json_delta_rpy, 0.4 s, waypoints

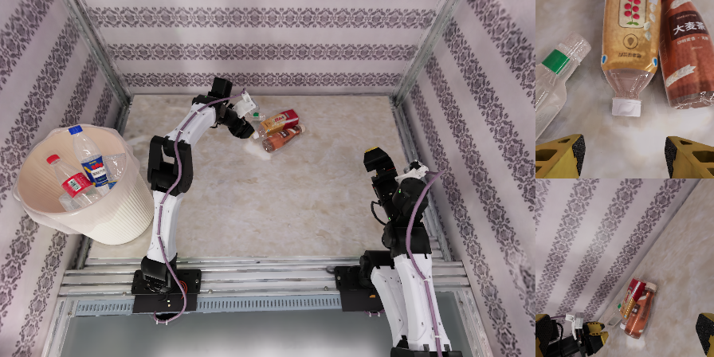R 258 -297 263, 98 6 -18, -12 -50 -85, 93. L 521 67 100, 31 -54 -78, -86 -51 1, 51. Camera -181 25 950, 49 -3 -87, -3 -100 2

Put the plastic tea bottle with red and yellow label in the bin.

{"right": {"position": {"x": -0.1, "y": 0.2, "z": 0.0}}, "left": {"position": {"x": 19.2, "y": -29.8, "z": -80.5}, "rotation": {"roll": -0.2, "pitch": 0.0, "yaw": -4.0}, "grip": 0.56}}
